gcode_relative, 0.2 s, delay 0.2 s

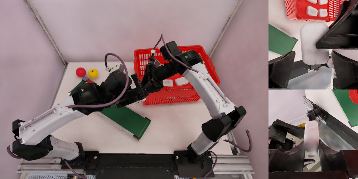R 221 -29 338, -5 80 -59, 1 -59 -81, 27. L 196 -7 339, 67 -43 -60, 1 -81 59, 86. Camera -140 -8 872, 56 2 -83, 0 -100 -2

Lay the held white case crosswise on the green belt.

T1 G91 G1 X0.0 Y0.0 Z0.0 A0.0 B0.0 C0.0 S0.0
T2 G91 G1 X-2.1 Y-3.1 Z0.8 A0.0 B0.2 C1.0 S86.6
